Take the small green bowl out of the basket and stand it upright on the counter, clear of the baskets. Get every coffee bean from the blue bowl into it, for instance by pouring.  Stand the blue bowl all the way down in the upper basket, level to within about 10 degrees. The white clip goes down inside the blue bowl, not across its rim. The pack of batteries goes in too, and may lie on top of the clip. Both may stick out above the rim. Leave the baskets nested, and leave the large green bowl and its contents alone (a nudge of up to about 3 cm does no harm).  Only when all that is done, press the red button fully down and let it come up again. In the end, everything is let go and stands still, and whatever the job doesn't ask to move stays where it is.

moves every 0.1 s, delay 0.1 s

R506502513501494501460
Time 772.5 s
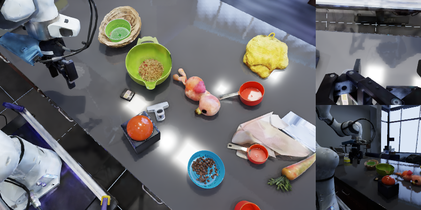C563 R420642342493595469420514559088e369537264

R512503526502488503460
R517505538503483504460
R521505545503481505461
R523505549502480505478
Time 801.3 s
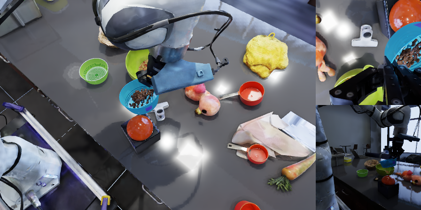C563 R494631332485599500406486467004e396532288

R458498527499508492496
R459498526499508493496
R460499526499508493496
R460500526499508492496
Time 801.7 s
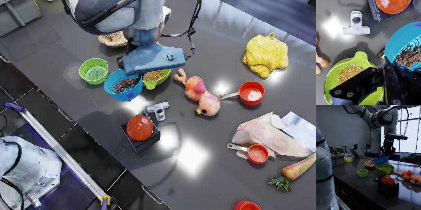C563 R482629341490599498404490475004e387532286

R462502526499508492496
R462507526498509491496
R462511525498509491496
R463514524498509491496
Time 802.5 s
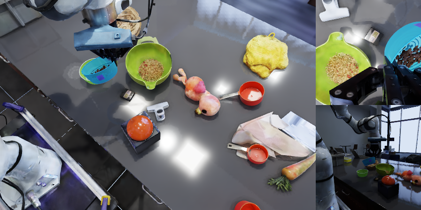C563 R461636357502600492400502495004e376532284

R489541505496508491496
R492530508491506489496
R493519512486503487496
R493507517482501486496
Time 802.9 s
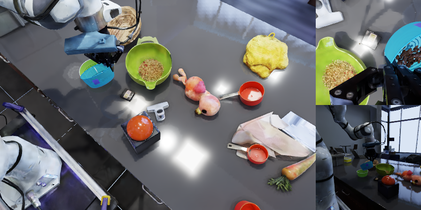C563 R456645359512598483401513502004e376532287

R493499520480501486496
R494495522480501487496
R495495523480501488496
R496499523479501489496
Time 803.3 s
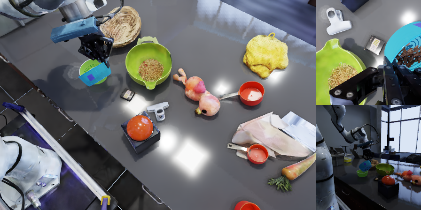C563 R452644362530588463405532498004e379533293

R496502523479501489496
R495506523480502490496
R494509523481502492496
R493511522483502493496
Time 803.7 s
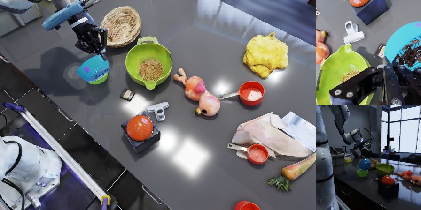C563 R450641366544571445412547490004e391534303

R491511522484501494496
R490511521484501494496
R489510520484500494496
R488510519484500494496
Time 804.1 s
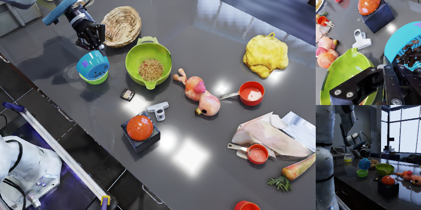C563 R449641371551555434418554482004e405540316

R489511518484501494496
R489511517484501494496
R490511517484501494496
R489511517483501493496
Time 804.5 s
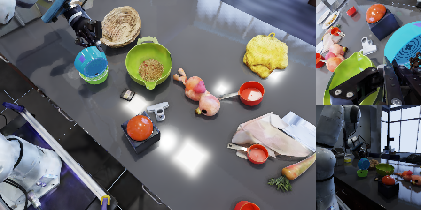C563 R446641375555539427424559474004e412548328

R489511516484501493496
R490511513488501496496
R491511512489501497496
R493509510490501497496
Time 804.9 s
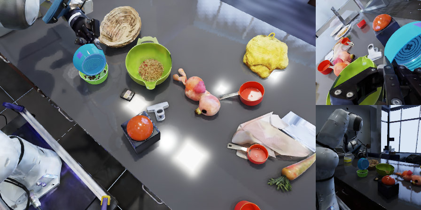C563 R444641378558524422429562466004e413557339

R493507510489501496496
R492508511489500496496
R491509510489500496496
R492510508492500498496
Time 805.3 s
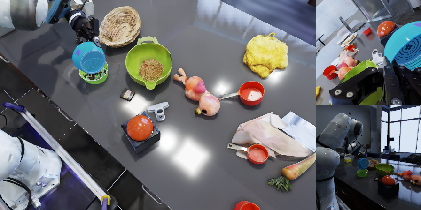C563 R443641381559513420433563461004e412563345

R494510505495500500496
R496509503497500501496
R497507501
R497506501
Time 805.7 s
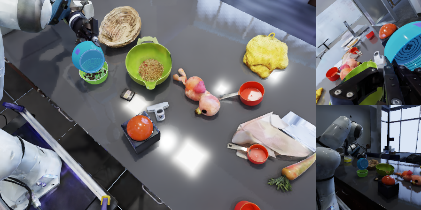C563 R441642382559508420434563458004e412567349

R497506500
R497506500
R497506500
R498504500
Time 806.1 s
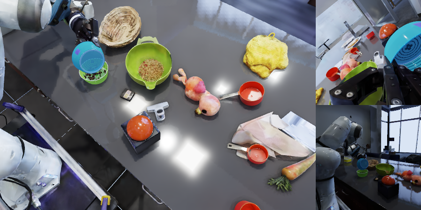C563 R441643382559508420435563458004e411568349

R499502500
hold
hold
hold
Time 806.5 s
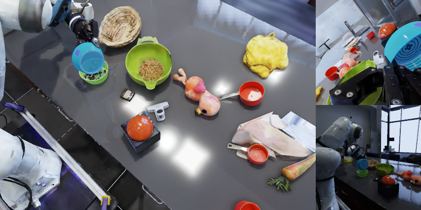C563 R441644382559507420434562457004e411569350

hold
hold
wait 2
R503493493508501505496
R506487487515501509496
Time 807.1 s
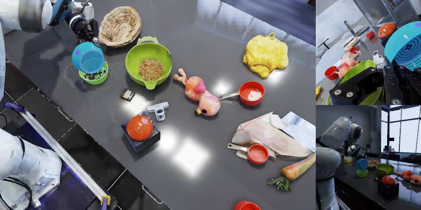C563 R441644383559508420434561457004e411568349

R510478483521501513496
R513469477524500515496
R513468484522496517496
R511472492519492518496
